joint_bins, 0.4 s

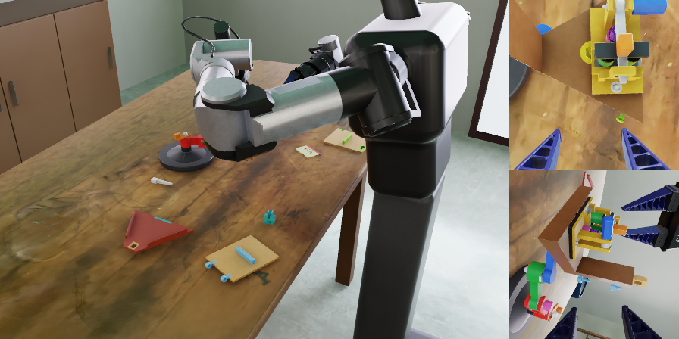R joints -21 -67 26 -88 -152 62 62, 368 -156 171, 13 97 -22, -22 25 94, 33. L joints -65 66 -47 -115 88 68 106, 380 71 169, 16 -49 -86, -98 -20 -7, 45. Camera -241 1130 788, 40 -76 -51, -88 -47 0

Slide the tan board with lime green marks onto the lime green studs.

127 99 123 115 141 142 118 81 130 130 129 132 131 128 134 113
